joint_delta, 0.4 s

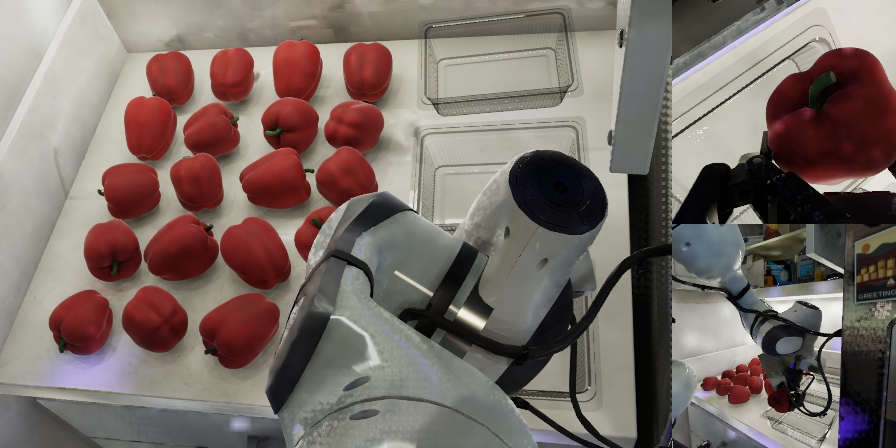R joints 14 -29 -52 -159 -4 141 5, 347 -158 99, 21 29 -93, 57 74 36, 76. Camera -34 -200 848, 57 18 -80, 1 -98 -21

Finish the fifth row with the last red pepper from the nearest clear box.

R500494505505498491509460
